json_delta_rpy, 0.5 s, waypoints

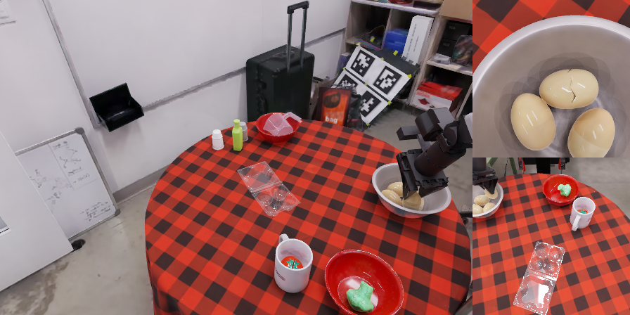R 331 -213 87, 34 -25 -91, -60 -80 0, 39. Camera 196 496 699, 60 -50 -63, -67 -74 -5

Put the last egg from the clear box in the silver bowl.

{"arm": {"position": {"x": 0.8, "y": -3.6, "z": -24.0}, "rotation": {"roll": -0.3, "pitch": 0.3, "yaw": 0.9}, "grip": 0.77}}
